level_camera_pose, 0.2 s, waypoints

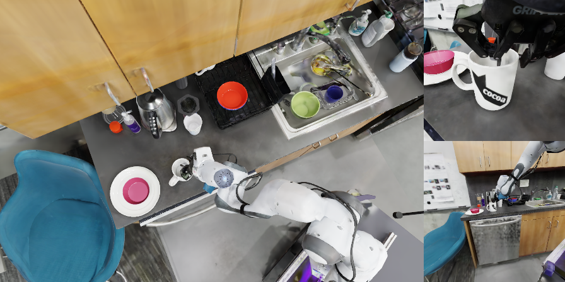R -117 1333 255, -46 83 32, 57 0 82, 43. Camera 1425, 0 97 25, 100 0 0
R471833314454583532557500582043

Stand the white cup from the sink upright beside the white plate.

R471833314455583532557500582042
